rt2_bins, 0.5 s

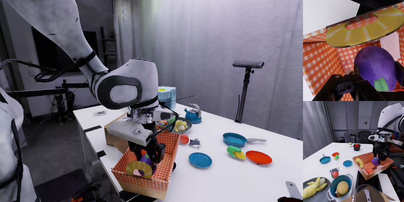R 348 -34 101, 0 2 -100, -32 95 2, 57. Camera 117 -400 446, 56 78 -27, 80 -59 -4

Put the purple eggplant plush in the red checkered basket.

0 127 127 120 129 127 127 206
